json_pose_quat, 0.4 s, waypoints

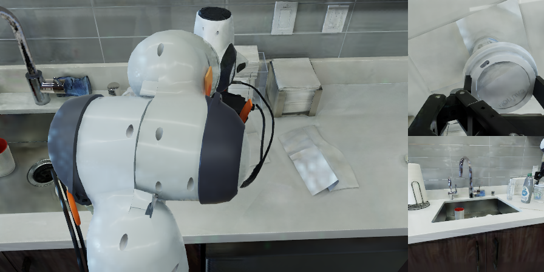R 508 -280 140, 10 -4 -99, 44 90 1, 73. Camera -201 -6 862, 66 -23 -72, -33 -94 0
{"arm": {"position": [0.508, -0.280, 0.140], "rotation": [0.053, 0.224, 0.973, -0.009], "gripper": 0.073}}

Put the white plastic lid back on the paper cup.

{"arm": {"position": [0.511, -0.279, 0.138], "rotation": [0.049, 0.223, 0.973, -0.012], "gripper": 0.060}}
